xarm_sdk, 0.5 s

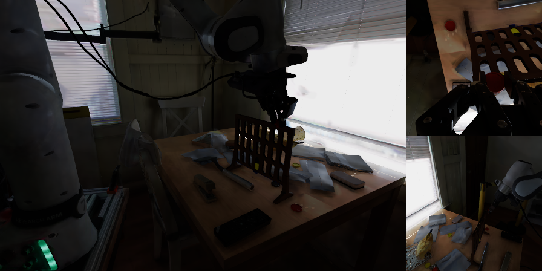R 581 131 267, 34 18 -92, -30 95 8, 31. Camera 260 -430 422, 15 94 -31, 99 -16 0
arm.set_servo_cartesian([580.6, 131.1, 267.3, 175.2, 22.1, -164.4])
arm.set_gripper_position(303)

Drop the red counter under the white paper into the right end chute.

arm.set_servo_cartesian([606.8, 137.5, 291.0, 179.8, 27.4, -156.5])
arm.set_gripper_position(197)
